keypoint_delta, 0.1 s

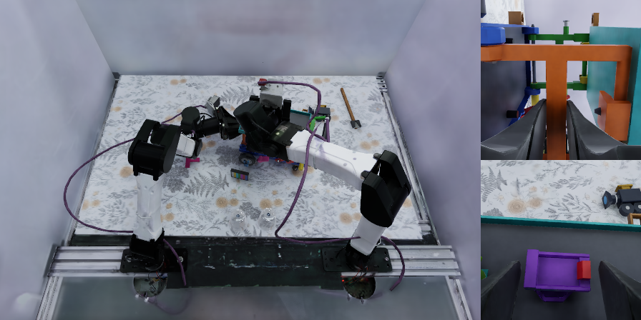R 93 707 578, 27 28 92, 96 -9 -25, 61. L 11 819 613, 95 0 32, 0 -100 0, 14. Camera 937, -1 86 50, 100 1 0

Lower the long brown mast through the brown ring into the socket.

R497478492496491504504498499 L502500499500514500500486500
